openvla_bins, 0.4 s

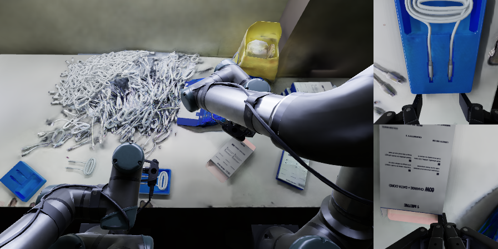R 213 38 812, 2 43 90, -78 -55 29, 1. L -220 210 723, -24 44 86, -4 89 -46, 64. Camera 757, 0 -46 -89

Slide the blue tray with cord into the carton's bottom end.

128 128 128 128 128 128 0 141 129 127 128 130 127 185
